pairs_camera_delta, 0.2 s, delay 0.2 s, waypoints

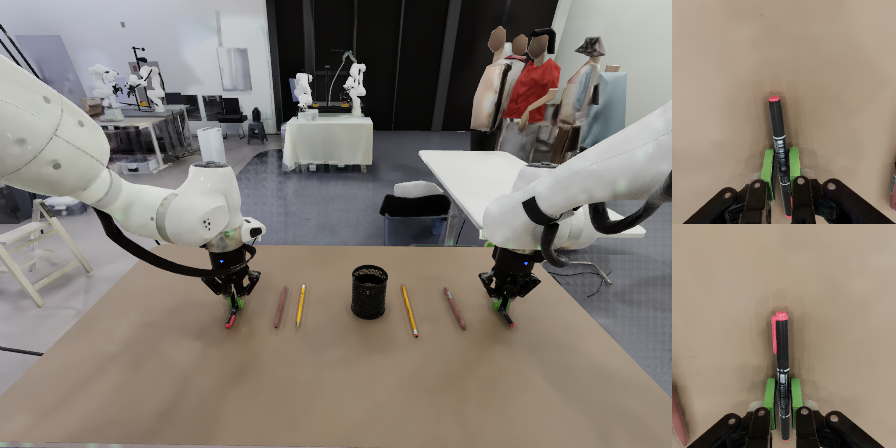R 398 193 749, 0 89 46, 100 1 -1, 10. L -242 190 756, -1 89 46, 100 1 0, 10. Camera 534, 0 -89 -46

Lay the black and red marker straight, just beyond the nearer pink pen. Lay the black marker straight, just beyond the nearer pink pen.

R: position x=+0 y=-3 z=+1 rotation rx=+0.1 ry=+0.0 rz=+0.0 grip=+16 | L: position x=+0 y=-1 z=+0 rotation rx=+0.1 ry=-0.1 rz=+0.1 grip=+16
